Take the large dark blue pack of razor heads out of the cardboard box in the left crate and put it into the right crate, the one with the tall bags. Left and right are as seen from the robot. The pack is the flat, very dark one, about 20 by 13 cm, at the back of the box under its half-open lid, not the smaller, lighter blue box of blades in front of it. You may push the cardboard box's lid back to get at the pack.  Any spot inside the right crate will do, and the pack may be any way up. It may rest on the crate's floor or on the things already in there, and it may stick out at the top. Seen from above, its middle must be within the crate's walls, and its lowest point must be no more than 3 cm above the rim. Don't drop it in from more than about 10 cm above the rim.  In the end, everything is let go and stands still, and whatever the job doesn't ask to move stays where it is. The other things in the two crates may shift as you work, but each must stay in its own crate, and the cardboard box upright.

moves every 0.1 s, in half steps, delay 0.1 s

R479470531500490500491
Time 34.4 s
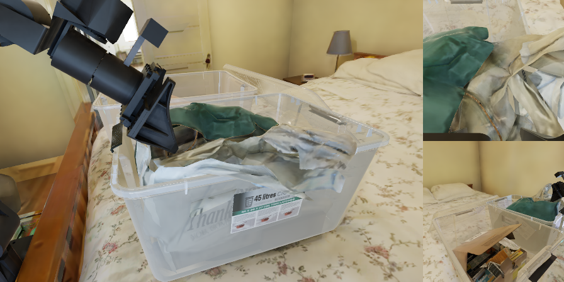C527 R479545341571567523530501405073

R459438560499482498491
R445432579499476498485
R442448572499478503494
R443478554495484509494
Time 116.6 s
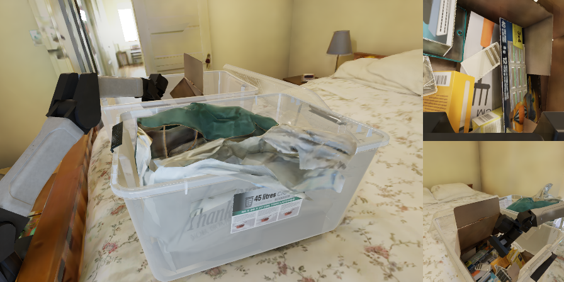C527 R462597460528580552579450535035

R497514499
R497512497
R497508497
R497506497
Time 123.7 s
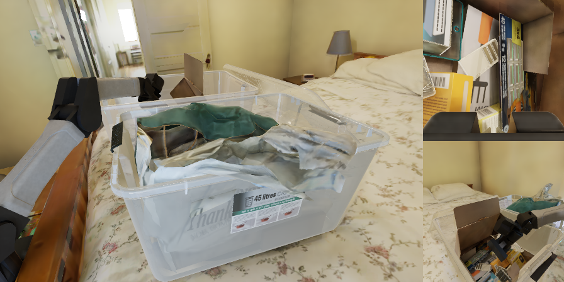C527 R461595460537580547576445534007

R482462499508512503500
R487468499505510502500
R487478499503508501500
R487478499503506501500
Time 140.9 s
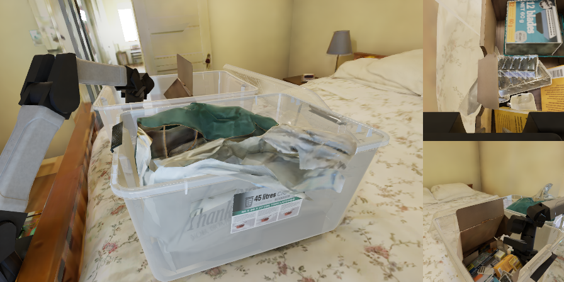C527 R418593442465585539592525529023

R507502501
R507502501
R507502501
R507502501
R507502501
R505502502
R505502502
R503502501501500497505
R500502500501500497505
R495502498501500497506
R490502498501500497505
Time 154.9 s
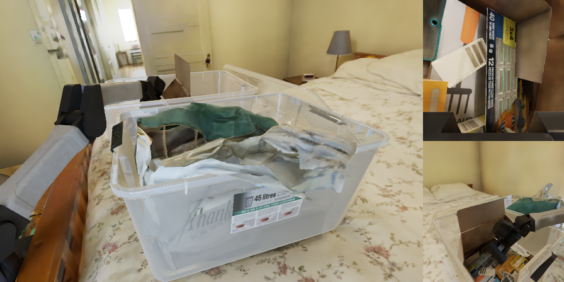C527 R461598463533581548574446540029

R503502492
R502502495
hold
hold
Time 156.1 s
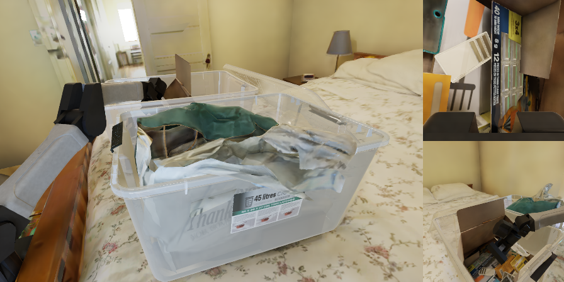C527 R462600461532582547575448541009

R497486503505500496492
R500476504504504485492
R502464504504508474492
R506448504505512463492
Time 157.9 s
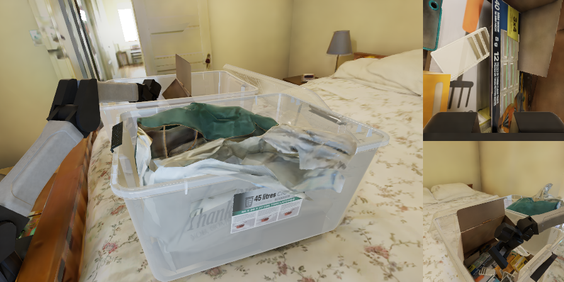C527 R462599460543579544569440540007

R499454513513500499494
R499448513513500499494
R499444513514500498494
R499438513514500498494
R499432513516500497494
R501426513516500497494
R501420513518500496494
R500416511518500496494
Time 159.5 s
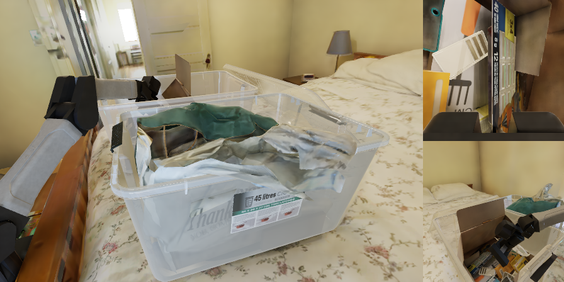C527 R461594460542578547569439539005

R502458510511502495500
R501486506
R500516500
R499526498
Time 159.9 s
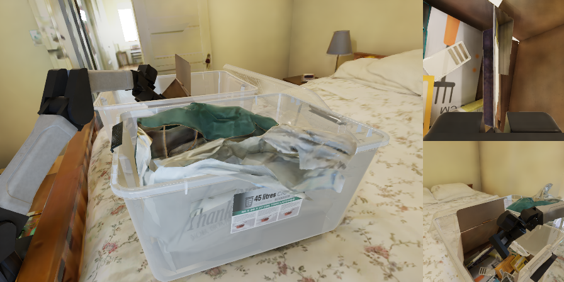C527 R462585462543574552568435534001

R499526498
R499524498
R501522497
R501522497
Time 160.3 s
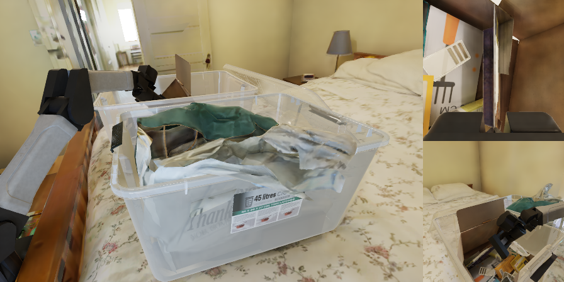C527 R462585462544573552568435534001

R499518498
R499518498
R499518498
R496504495496500495499
R495490494497500488499
R491476491496502482499
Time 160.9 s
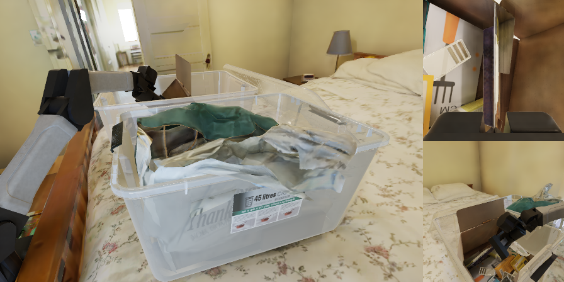C527 R462586461545573551567434534001

R492454488499502478499
R491422489505500478499
R490396487510502478498
R488374488514502476498
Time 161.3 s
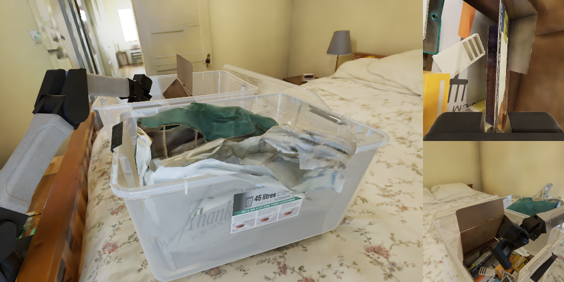C527 R459591459551573546563432538002

R489362490517504475498
R492376497517502479499
R495398502516500486499
R500418504514500492499
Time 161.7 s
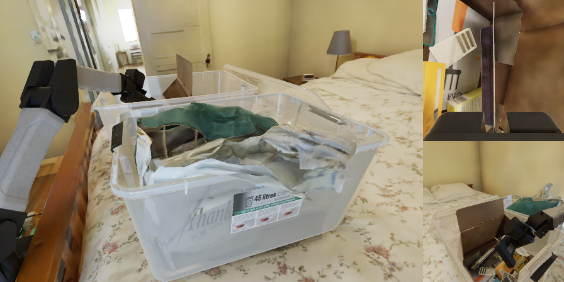C527 R457583457557568546558427536001

R503428501512500492500
R503428501512500492500
R504428500513500494500
R503430503513500494500
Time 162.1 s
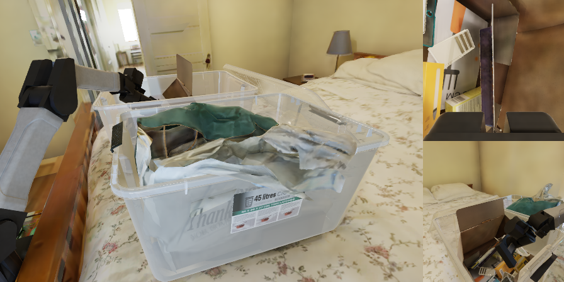C527 R457581457558567547556426536001

R502440504511500495499
R502464504507500497499
R502490504
R499510503
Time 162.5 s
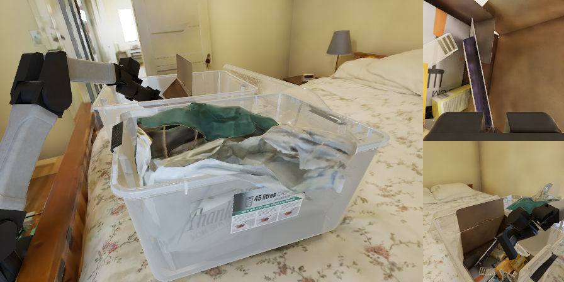C527 R458572457560562551555422531001

R498514501
R498514501
R498516501
R498516501
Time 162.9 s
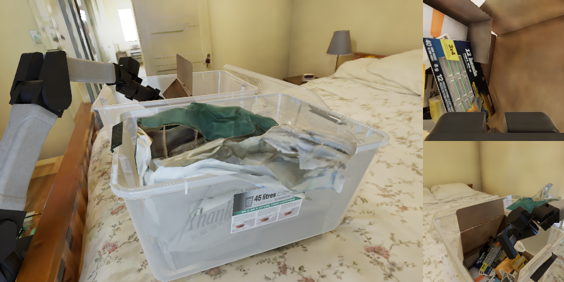C527 R458571457561561551554421530000

R500500500500500500500
R500500500
hold
hold
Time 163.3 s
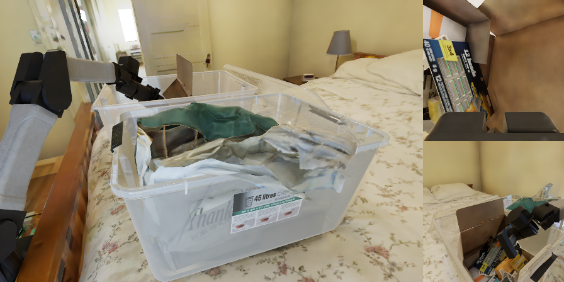C527 R458570458561561551554421529000

R499504498
R499506498
R499506498
R490506478492502512516
R479508459488506523516
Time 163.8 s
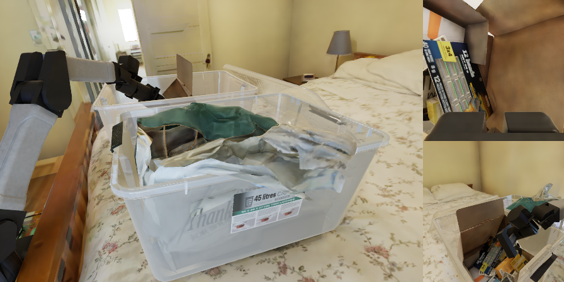C527 R458570457561561551554421530001

R480506461490506522515
R473506459490504526512
R471502460492504527512
R472494462495504528508
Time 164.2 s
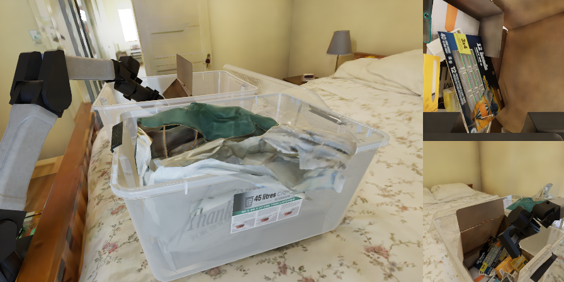C527 R455573452555571544562430535032

R476486471499504522500
R480486476502502519511
R484488479501502517511
R486492478500502515507
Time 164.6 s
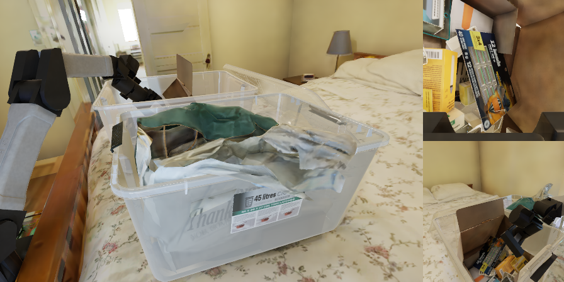C527 R452573449550576542568436536044

R487498475500502515500
R487500475500504515500
R487500475498504516500
R490500478499504513500
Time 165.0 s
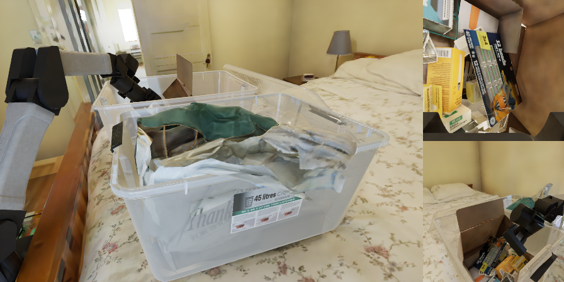C527 R450574447546579541571440537043

R494500481500502511500
R496494486501502508500
R497494488503502507500
R498492490502502505500
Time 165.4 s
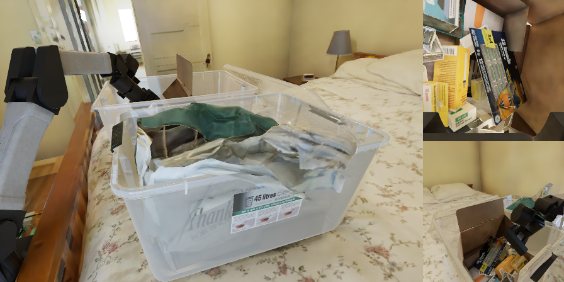C527 R449575446544580540572442537043

R500492489502502505500
R500492491
R499496494
R498502496
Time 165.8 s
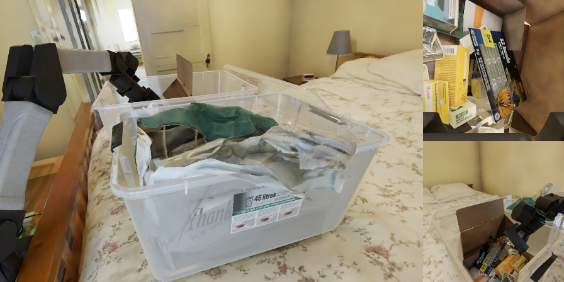C527 R450573445543580541574443535043

R497506499
R497508499
R497506499
R500504500
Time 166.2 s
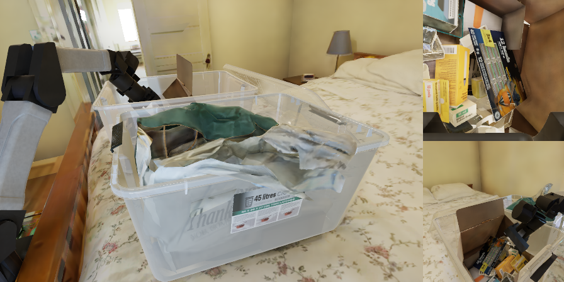C527 R449573445543581541574443536043

hold
hold
hold
R502514505493488494500
R506528508488478488500
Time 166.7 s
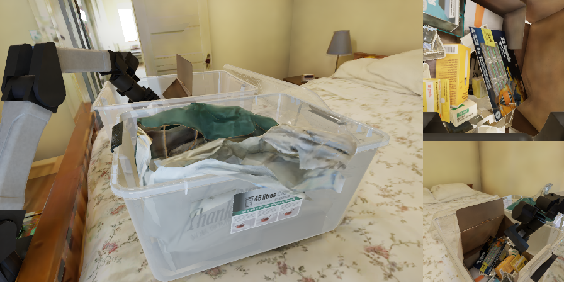C527 R449574445542581540574443536043

R509540511484468483500
R510544517482462479500
R515532524487462480495
R518522531492466482495
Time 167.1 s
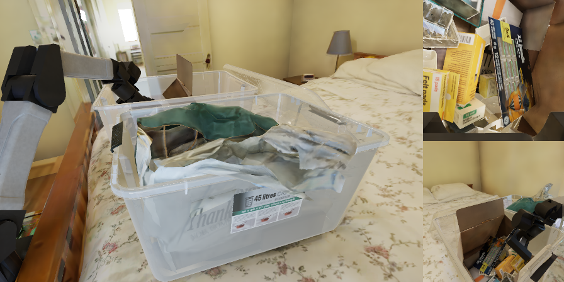C527 R450582443542583537564444553040

R523520531496476486500
R526524528500484491500
R530530524499490494500
R533540520498494496500
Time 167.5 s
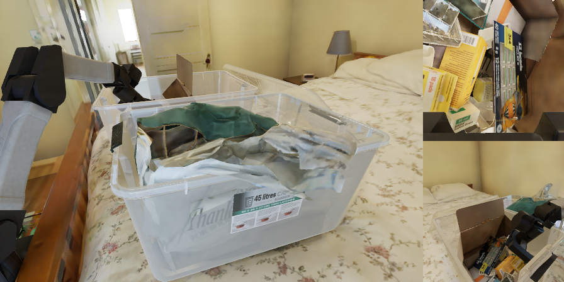C527 R452581446542581541556441558036

R532544518495496498500
R531540521
R523528523
R522526519
